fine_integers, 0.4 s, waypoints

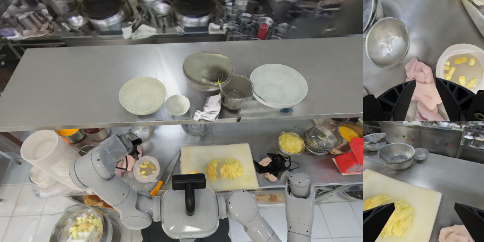R 257 -418 242, 77 29 -57, 37 -93 2, 89. L 372 289 184, 34 -9 -94, -81 -53 -25, 41. Camera -159 28 1310, 54 -2 -84, -4 -100 -1
25730,-41779,24158,-26035,-5055,-13699,8921,37184,28879,18370,-26166,14739,-5220,4079

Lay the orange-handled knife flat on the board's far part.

25730,-41779,24158,-26035,-5055,-13699,8921,33555,33016,18417,-27389,13502,-6129,4198
